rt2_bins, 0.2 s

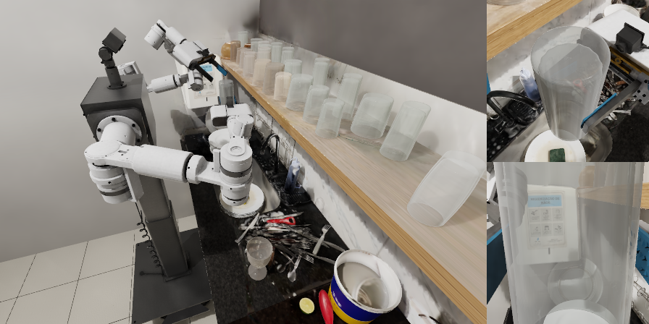R 415 4 709, 13 99 10, 99 -14 0, 63. L 387 39 805, 57 -64 -52, -75 -66 0, 94. Camera 180 -932 1083, 25 76 -60, 95 -31 0

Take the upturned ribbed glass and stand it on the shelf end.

0 127 128 126 128 128 128 195 130 128 126 128 128 128 1
